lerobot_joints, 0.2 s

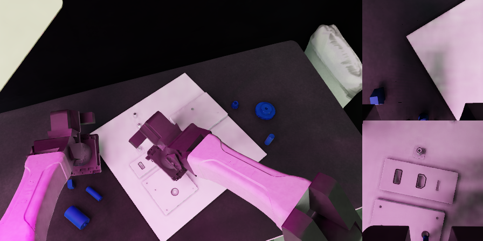R joints 29 113 86 -44 0 -2, 357 -50 50, 29 16 -94, 53 -85 2, 9. L joints -10 123 95 -41 0 0, 444 172 20, 34 -6 -94, -18 -98 0, 31. Camera 144 8 757, 45 -15 -88, -31 -95 0
{"right_j1.pos": 29.4, "right_j2.pos": 113.1, "right_j3.pos": 86.3, "right_j4.pos": -43.8, "right_j5.pos": 0.2, "right_j6.pos": -2.5, "right_grip.pos": 13, "left_j1.pos": -9.9, "left_j2.pos": 123.3, "left_j3.pos": 94.6, "left_j4.pos": -41.3, "left_j5.pos": -0.3, "left_j6.pos": 0.3, "left_grip.pos": 42}

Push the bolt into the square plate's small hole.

{"right_j1.pos": 29.4, "right_j2.pos": 113.1, "right_j3.pos": 85.5, "right_j4.pos": -42.8, "right_j5.pos": 0.1, "right_j6.pos": -2.2, "right_grip.pos": 0, "left_j1.pos": -9.9, "left_j2.pos": 123.3, "left_j3.pos": 94.6, "left_j4.pos": -41.3, "left_j5.pos": -0.3, "left_j6.pos": 0.3, "left_grip.pos": 42}
